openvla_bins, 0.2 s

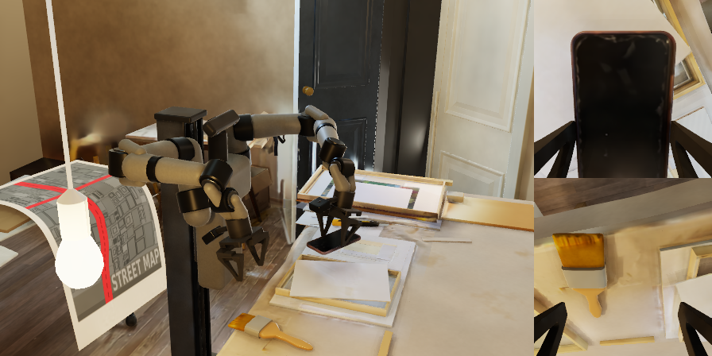R -42 221 1477, 23 95 21, 53 -30 79, 88. L 184 163 1671, -21 96 16, -64 -26 72, 73. Base. Camera 834, 0 -94 -34

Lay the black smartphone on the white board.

128 128 128 128 128 128 252 128 128 128 128 128 128 177 129 127 128
